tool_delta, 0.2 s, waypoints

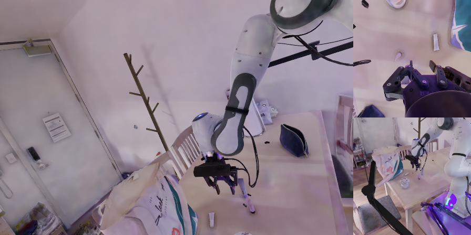R 14 528 646, -2 100 -2, -91 -1 41, 57. Camera 624, -9 23 97, 93 36 0

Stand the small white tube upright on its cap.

R512531518503528495482
